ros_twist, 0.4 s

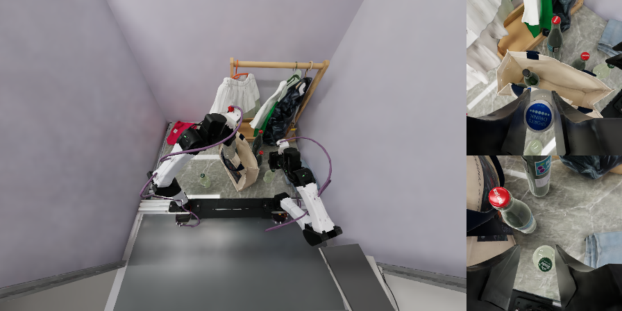R 214 -244 248, 79 20 -58, 25 -97 0, 49. L 252 0 436, 67 -58 -46, -68 -73 -7, 30. Camera -171 11 957, 51 -2 -86, -1 -100 2

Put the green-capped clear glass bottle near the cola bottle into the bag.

right_twist: {linear: {x: -0.005, y: -0.014, z: -0.026}, angular: {x: -0.01, y: 0.01, z: -0.05}}
right_gripper: {position: 0.050}
left_twist: {linear: {x: -0.014, y: -0.031, z: 0.006}, angular: {x: -0.03, y: -0.02, z: -0.07}}
left_gripper: {position: 0.000}
